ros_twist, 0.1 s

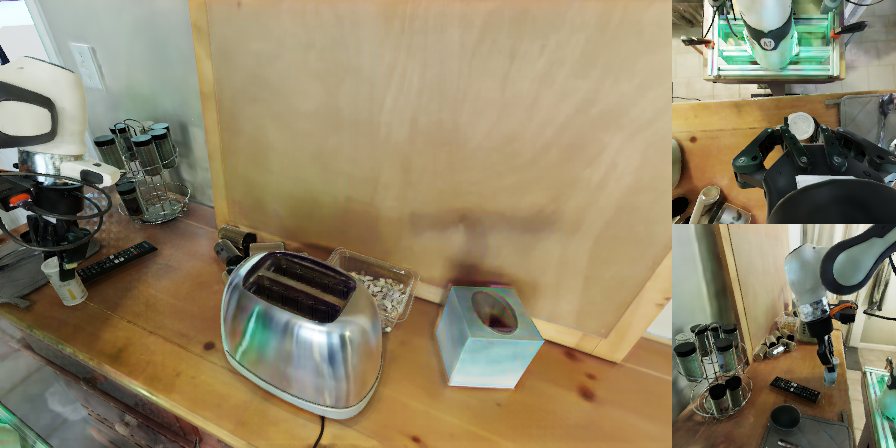R 255 69 103, -34 -1 -94, -1 100 -1, 41. Camera 81 -555 536, 74 34 -57, 45 -89 5

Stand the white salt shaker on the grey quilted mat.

twist: {linear: {x: -0.016, y: 0.145, z: -0.001}, angular: {x: -0.01, y: 0.00, z: 0.25}}
gripper: {position: 0.001}
